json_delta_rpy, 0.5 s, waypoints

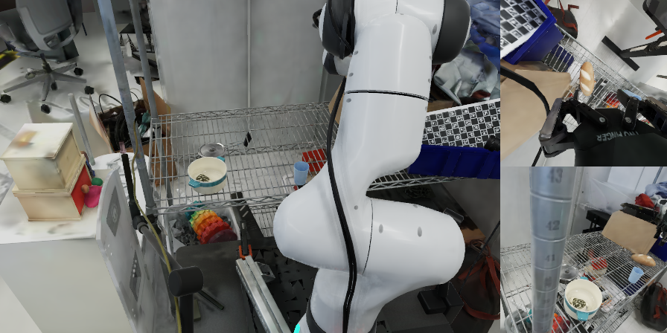R 627 -248 165, -2 -2 -100, -64 77 0, 88. Camera -336 197 858, 76 -8 -64, -10 -99 0

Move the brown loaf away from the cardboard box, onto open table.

{"arm": {"position": {"x": 18.9, "y": -11.6, "z": -142.8}, "rotation": {"roll": 0.9, "pitch": -1.0, "yaw": 0.4}}}
